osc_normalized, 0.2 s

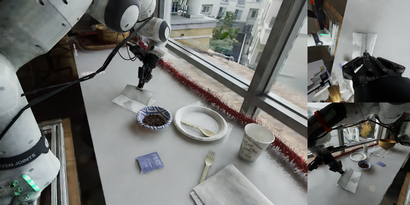R 465 291 54, -55 -37 -75, 62 42 -66, 8. Camera 170 -440 498, 38 73 -57, 90 -43 4

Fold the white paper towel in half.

[0.015, 0.008, -0.032, 0.000, 0.000, 0.000, 1.00]
